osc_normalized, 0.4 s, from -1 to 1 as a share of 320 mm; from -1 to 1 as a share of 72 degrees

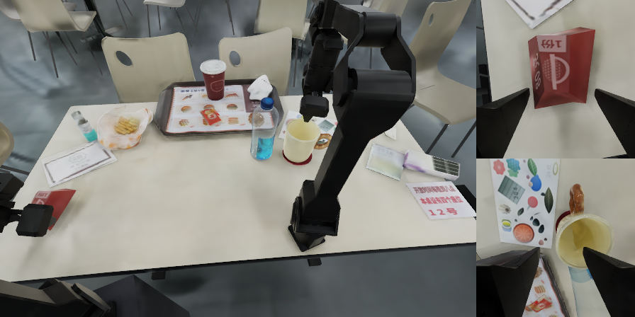R 259 -367 138, 1 0 -100, -82 57 0, 55. L 263 348 41, 32 -17 -93, -46 -89 0, 86. Camera -126 -2 547, 58 -24 -78, -38 -92 0

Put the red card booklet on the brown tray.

[0.000, 0.000, 0.000, 0.000, 0.000, 0.000, -0.30, 0.019, -0.009, -0.025, 0.000, 0.000, 0.000, -1.00]
